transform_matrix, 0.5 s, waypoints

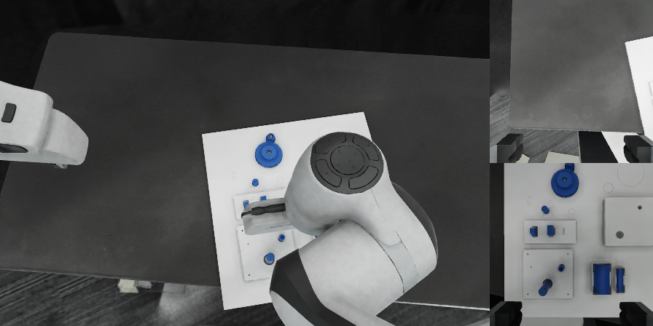R 285 -52 182, 1 0 -100, 18 -98 0, 75. L 329 344 325, 1 1 -100, -4 -100 -1, 78. Camera 150 41 807, 35 1 -94, 3 -100 0
right matrix: 0.985 0.175 0.005 0.285 0.175 -0.985 0.003 -0.052 0.006 -0.002 -1.000 0.182; gripper: 0.075
left matrix: 0.999 -0.035 0.012 0.329 -0.035 -0.999 0.014 0.344 0.011 -0.014 -1.000 0.325; gripper: 0.078

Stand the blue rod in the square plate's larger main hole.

right matrix: 0.984 0.177 0.003 0.300 0.177 -0.984 -0.002 -0.069 0.003 0.002 -1.000 0.195; gripper: 0.076
